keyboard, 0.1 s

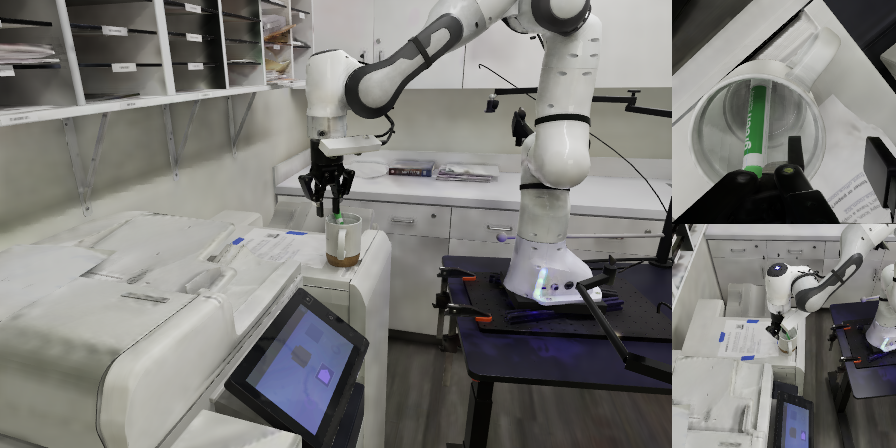R -20 327 981, 1 100 -2, -84 -1 -53, 39. Camera 454, 0 35 94, 100 1 0

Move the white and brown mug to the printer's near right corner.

> f7
